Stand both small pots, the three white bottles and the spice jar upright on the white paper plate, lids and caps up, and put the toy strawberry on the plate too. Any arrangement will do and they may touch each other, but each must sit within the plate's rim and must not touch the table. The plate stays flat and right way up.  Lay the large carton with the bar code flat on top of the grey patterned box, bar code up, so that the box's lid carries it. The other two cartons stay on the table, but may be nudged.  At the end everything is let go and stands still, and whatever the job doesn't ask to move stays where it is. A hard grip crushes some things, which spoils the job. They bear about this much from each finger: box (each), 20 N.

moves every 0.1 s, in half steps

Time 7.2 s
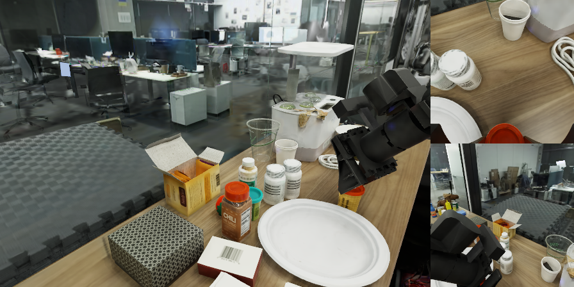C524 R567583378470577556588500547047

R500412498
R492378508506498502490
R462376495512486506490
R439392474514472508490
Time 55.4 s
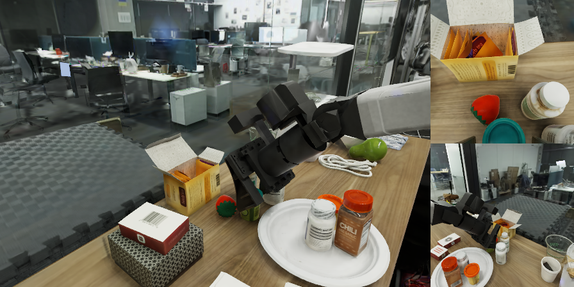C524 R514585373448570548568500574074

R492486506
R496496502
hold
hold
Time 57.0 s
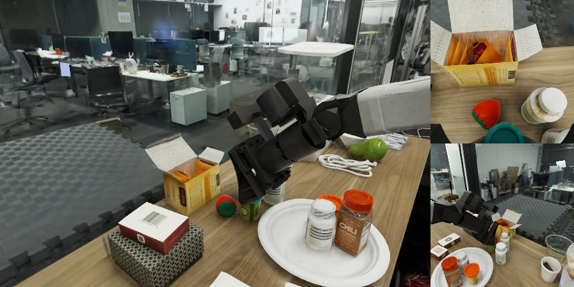C524 R513584373447569549568500573047

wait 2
R500472498
R500444498
R504396492500494500490
R508354488502486502490
R521362467502466500490
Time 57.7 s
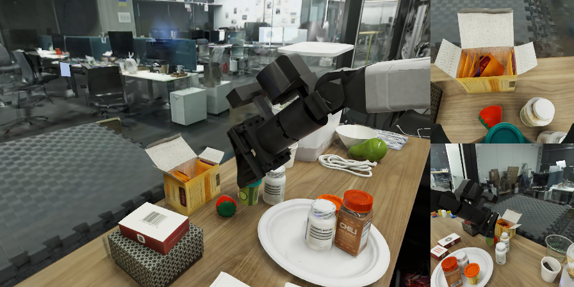C524 R512571373444568548566501575047

R538386441500446498490
R554420424498432494490
R560436424498426496490
R558452424498422496490
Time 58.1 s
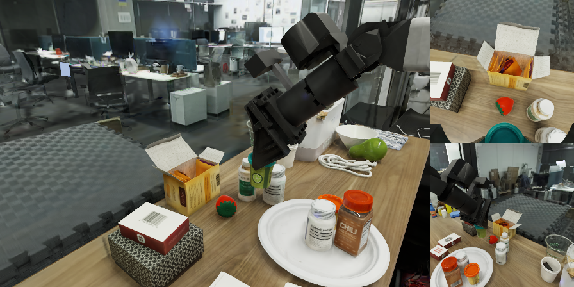C524 R517559365433568531542501591047

R554462420498420496490
R546468419500424498490
R542468421500430500490
R530466441500450502490
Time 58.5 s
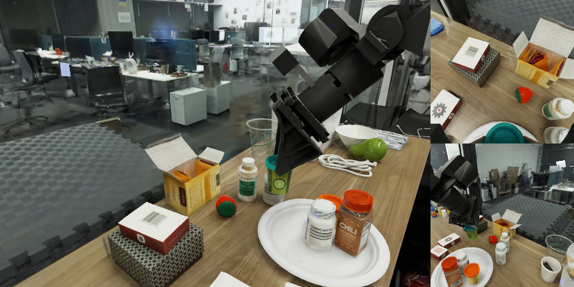C524 R523558357429570507511502599047

R521468459502468504490
R513468476502482504490
R510464486504490506490
R510464490504492506490
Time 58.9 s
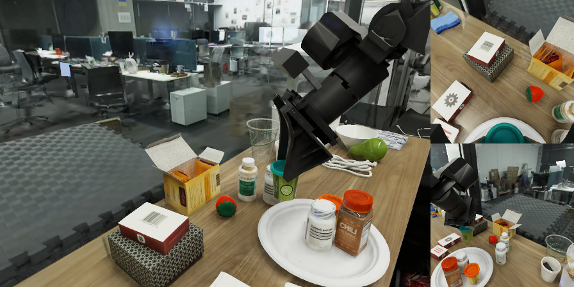C524 R524558354429570499503503600047

R508464492504494506490
R508466494504496504490
R504472498504498504490
R500482500
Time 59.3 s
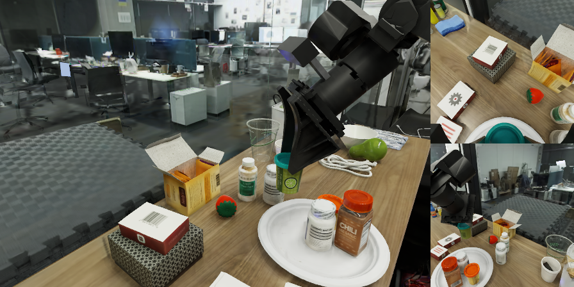C524 R526555353427569499500502600047

R500494500
hold
R500506502
R500506502
R500506502
R500506502
R500506502
R500504502
R500506502
R500506502
R500524504
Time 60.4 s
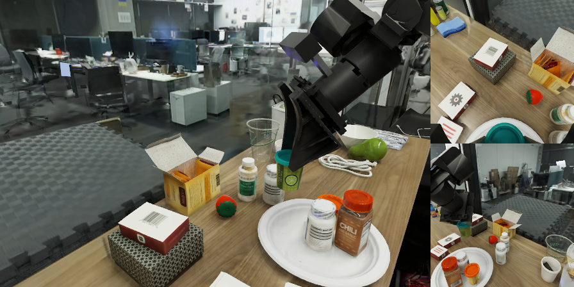C524 R526553353427568499500501600047

R502542506
R502564506
R502570506
R496562508506500504490
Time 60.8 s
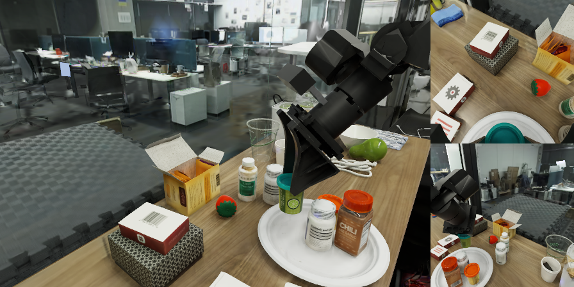C524 R527566352430571496501506600047

R492552510510500506490
R488544512512500508490
R488540514512500510490
R492534512512500508490
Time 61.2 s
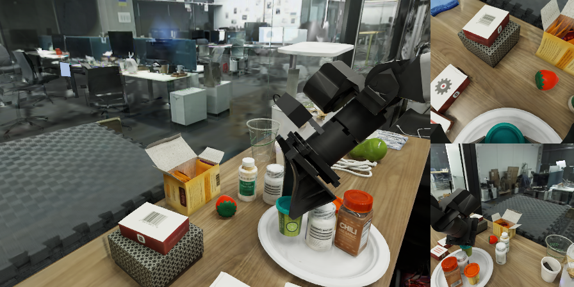C524 R528577352429571497501506600047

R496528510510500508490
R498518510510500506490
R500510508510500506490
R498504508508498506490
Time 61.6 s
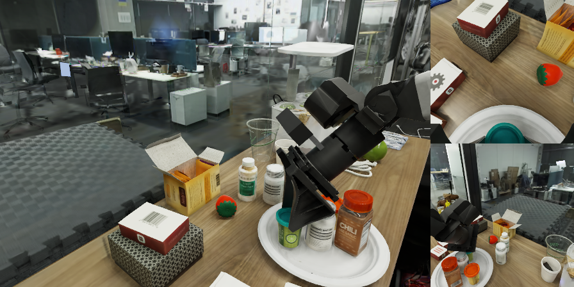C524 R528582352429570498501505600047

R498502506508498506490
R496498506508498506490
R498498504506498504490
R498494502
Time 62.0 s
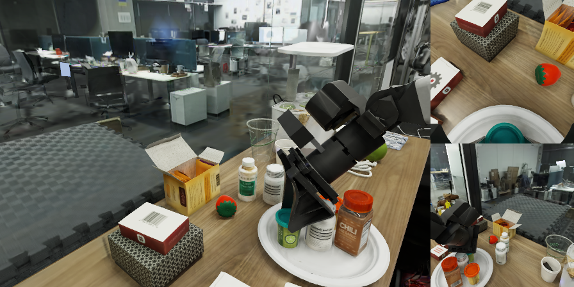C524 R528583353428569499501503600047

R498494500
R498494500
R498494500
R498494500
R500496498
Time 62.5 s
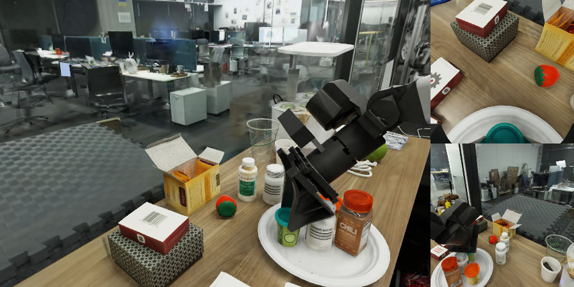C524 R528583353427569499501502600047

hold
hold
hold
hold
hold
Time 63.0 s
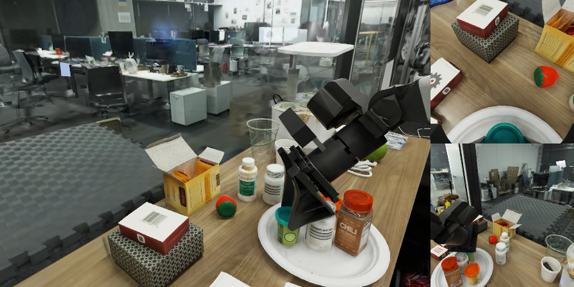C524 R528582353427568500500501600047

R500502498498500500518
R498502498498500500518
R500502498498500500515
hold
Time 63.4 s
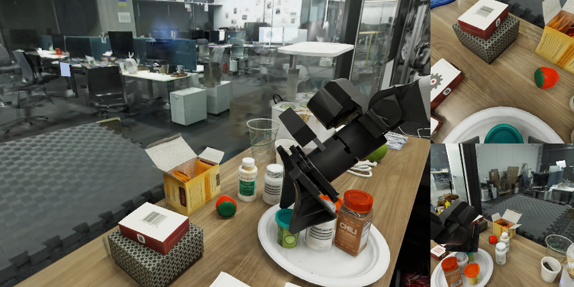C524 R528582353427568499500501600065

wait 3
R502478500
R502452500
R504418510500510500500
R505392522502520502500
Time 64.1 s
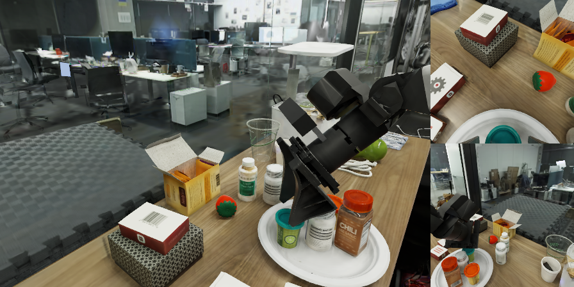C524 R527576353426568500501501600065

R515408538500538504500
R524436551498554502500
R530476563496566502500
R528500573496572502500
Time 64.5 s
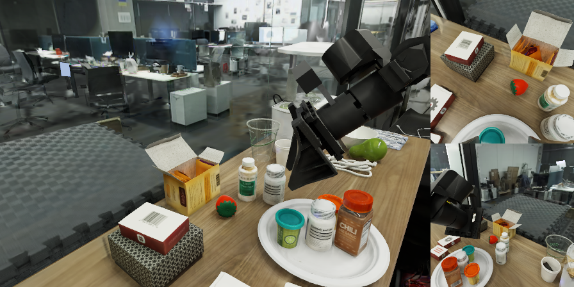C524 R529564359425565514518500598065

R526514575498576504500
R526514577500576504500
R526508581504578506500
R523500585508578508500
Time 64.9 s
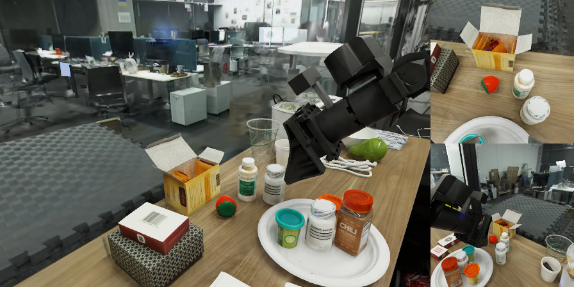C524 R533567369435565540553501585065

R524500579508572508500
R522504571506566506500
R516510551504546504500
R511516532500530502500
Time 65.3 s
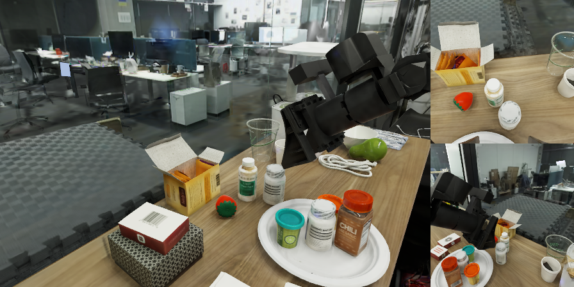C524 R535565377445560558573500568065

R503520520500518500500
R502524514498512498500
R502526512498510498500
R500526508496508498500
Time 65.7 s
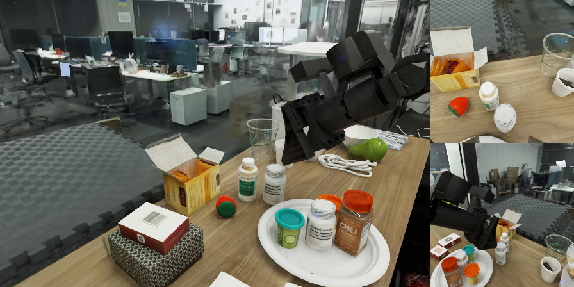C524 R536564379448559561576500565065

R498526506496506498500
R498526502
R500514502
R500502500
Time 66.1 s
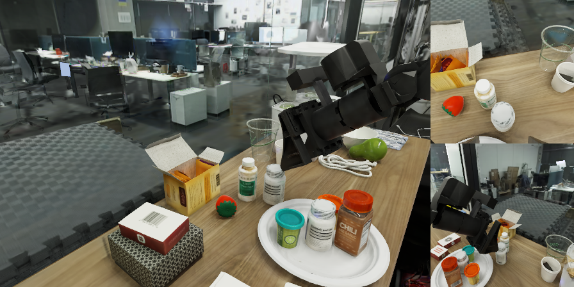C524 R536568380450561561578501563065

R498496500
R498496498
R498496500
R500496500
R500496500
R500496500
R498496500
R498496500
R498496500
R490510512
R479522523
R465538537
R459550545
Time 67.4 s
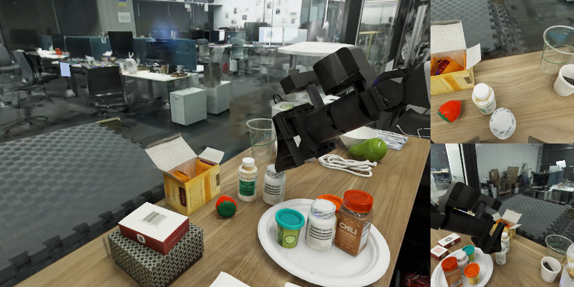C524 R534570382450561562578501563065

R463546539
R469534533
R479512521
R486496516
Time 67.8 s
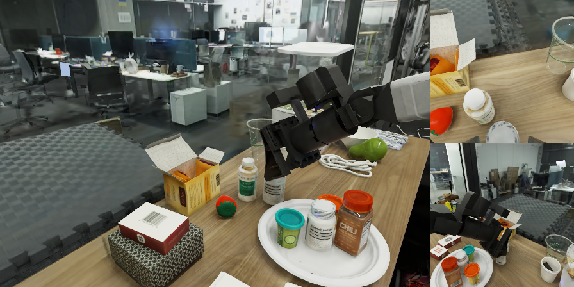C524 R530578387451562561578501563065

R492492508
R492494506
R494496506
R496498504
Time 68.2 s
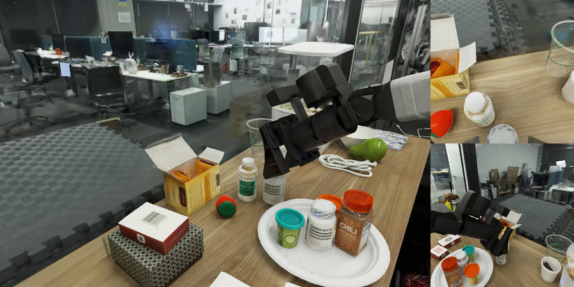C524 R529577388450561561578501563065

R496498504
R498502502
R498504500
R498506500
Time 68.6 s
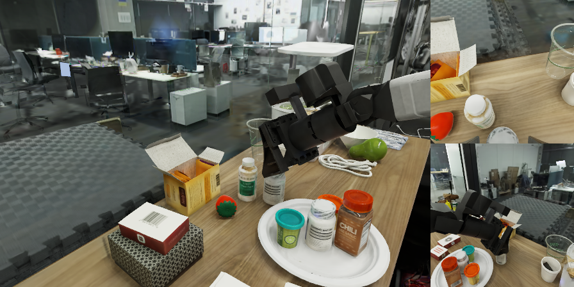C524 R529577388450561562578501563065

hold
hold
hold
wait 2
R502498500500500500491
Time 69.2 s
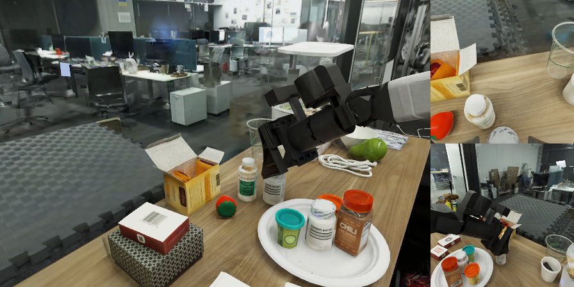C524 R528577388450561562578501563061

R502498500500500500491
R502498500500500500481
R502498500500498500481
R502498500500500500481
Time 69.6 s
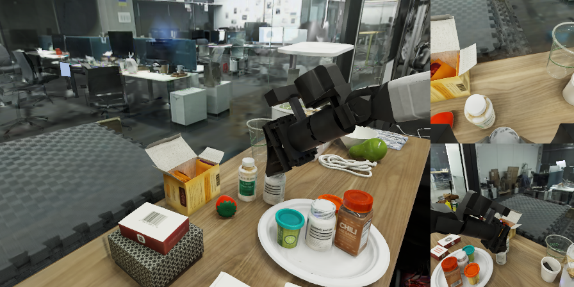C524 R528577388450561562578501563038

R500498498500498498481
R500498498500498498491
R502498500500500500481
R502500500500500500491
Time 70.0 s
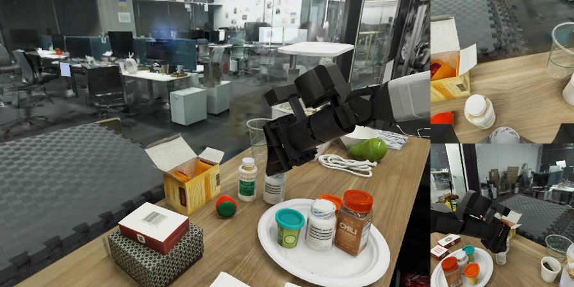C524 R528577388450561562578501563037

R502500498500500500491
R500500498500498498491
hold
hold
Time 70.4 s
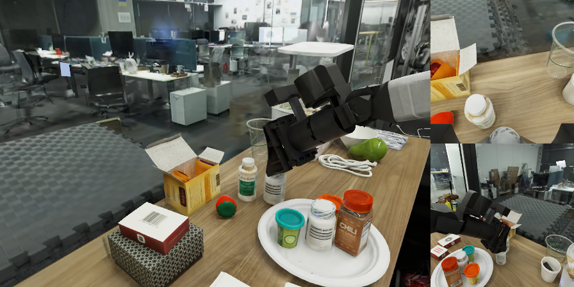C524 R528577388450561561578501563037

hold
hold
R500474500
R500450500
R500408498
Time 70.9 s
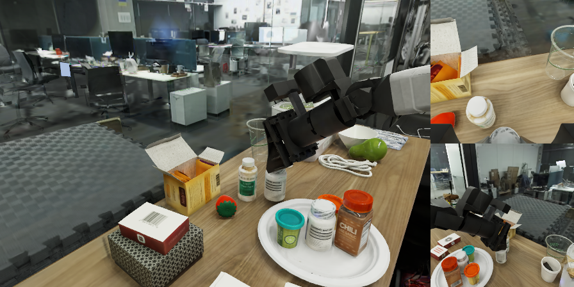C524 R528573389450561561578500563037

R502378492
R517376454500494500490
R530386419498490498490
R543418385494486494490
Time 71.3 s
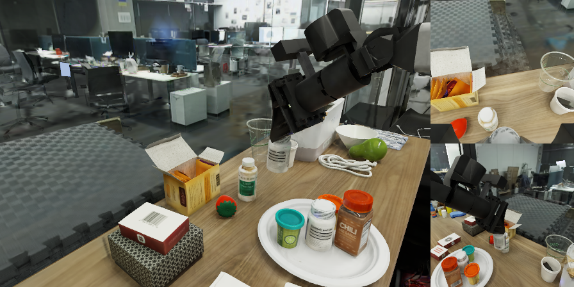C524 R530555385448559562577500564037

R542430373494484496490
R533452393496486498490
R526470421496488500490
R517488454498492500490
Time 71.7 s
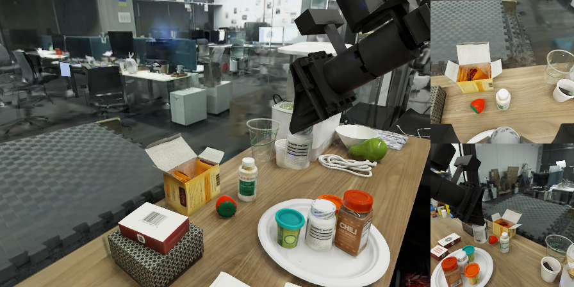C524 R534545370445560558572500569037

R511502474
R506504484
R506500488
R504496488
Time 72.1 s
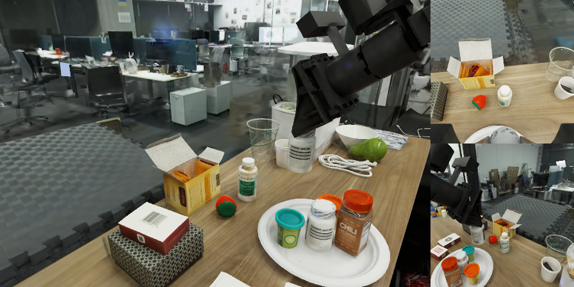C524 R534546369445561557572500570037

R504496488
R504494490
R504488494
R502486498
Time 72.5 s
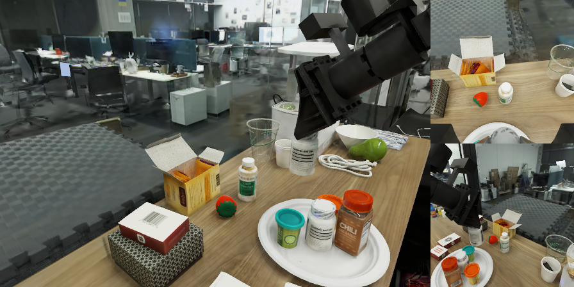C524 R535546367444561556571500570037

R500492500
hold
hold
hold
R498502502
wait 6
R498518500
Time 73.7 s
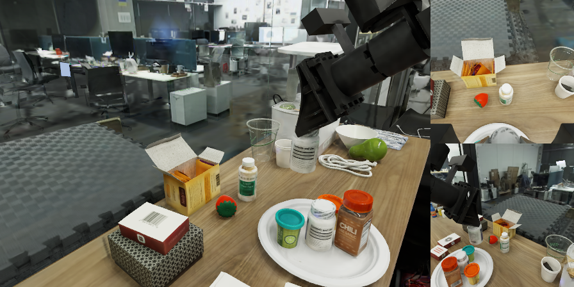C524 R535545367444561556571500570037

R496534500
R498548498
R500546500
R498536502
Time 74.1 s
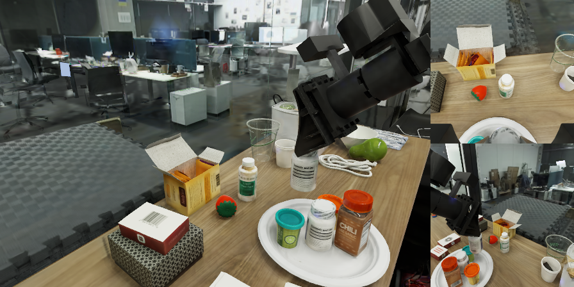C524 R536556366445564554571501570037

R494526506506502504490
R494522506506502506490
R494520506508502506490
R494526504506502506490
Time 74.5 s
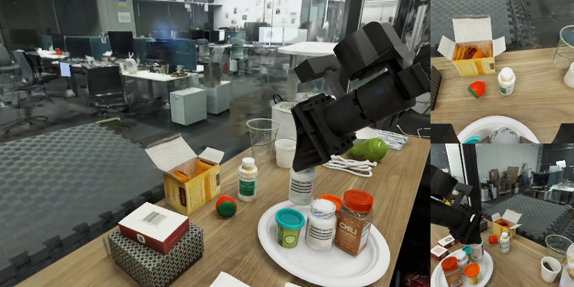C524 R536563366445564555571501570037

R496528504506502504490
R494526504506502506490
R494526504506502506490
R496528502506502504490
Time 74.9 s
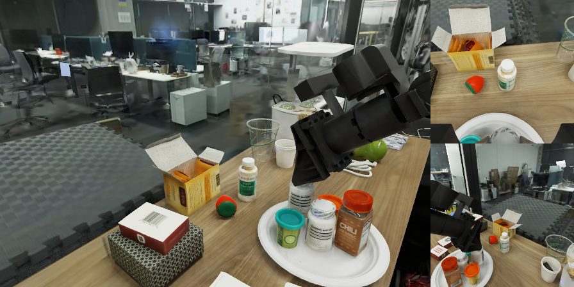C524 R536570366445563555571500571037

R498526500504502504490
R500520500504502504490
R500516502
R500510502
